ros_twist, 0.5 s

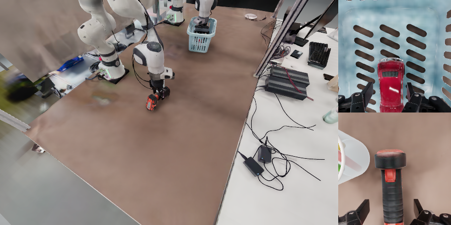R 443 -587 55, -1 0 -100, 97 -26 -1, 76. L 411 209 31, 0 0 -100, -96 -27 0, 60. Camera 819 -1089 768, -29 48 -83, 87 49 -2

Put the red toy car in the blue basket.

right_twist: {linear: {x: 0.001, y: 0.002, z: 0.111}, angular: {x: 0.00, y: 0.00, z: 0.00}}
right_gripper: {position: 0.076}
left_twist: {linear: {x: -0.001, y: 0.001, z: 0.165}, angular: {x: 0.00, y: 0.00, z: 0.00}}
left_gripper: {position: 0.059}
